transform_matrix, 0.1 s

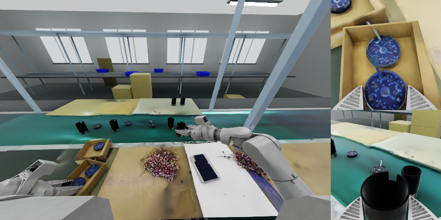R 374 -83 141, 67 60 -44, 67 -75 0, 66. L 83 456 40, 46 -15 -88, -32 -95 0, 63. Base. Camera -121 26 573, 87 0 -50, 0 -100 0
right matrix: 0.324 0.666 0.671 0.374 0.293 -0.746 0.599 -0.083 0.899 0.003 -0.437 0.141; gripper: 0.066
left matrix: 0.830 -0.321 0.456 0.083 -0.283 -0.947 -0.152 0.456 0.481 -0.003 -0.877 0.040; gripper: 0.063
base: 0.000 0.000 0.000

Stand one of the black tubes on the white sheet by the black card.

right matrix: 0.324 0.666 0.671 0.373 0.293 -0.746 0.599 -0.085 0.899 0.003 -0.437 0.143; gripper: 0.026
left matrix: 0.831 -0.320 0.456 0.083 -0.281 -0.948 -0.152 0.456 0.481 -0.002 -0.877 0.039; gripper: 0.023
